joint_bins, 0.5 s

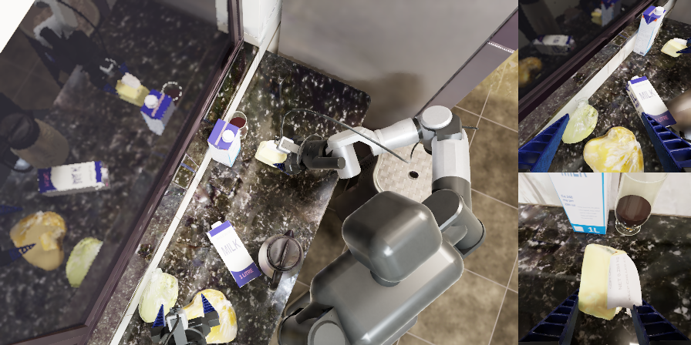R joints -55 -56 69 -112 -29 45 -38, 449 -70 58, 58 42 -70, 58 -82 -1, 62. L joints 66 50 70 -131 124 52 137, 240 419 285, 75 -29 -59, -39 -92 -4, 103. Camera 159 244 1541, 18 -15 -97, -61 -79 1

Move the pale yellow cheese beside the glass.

117 111 136 155 100 96 110 56 128 128 128 128 128 128 128 255
